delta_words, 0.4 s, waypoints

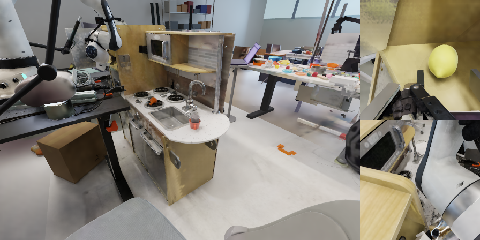R -488 234 1310, 2 32 95, 94 -33 9, 55. Camera 447, 0 49 87, 100 0 0

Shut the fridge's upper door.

R left 50 up 38 near 77 ccw 22 tipright 7 close 1
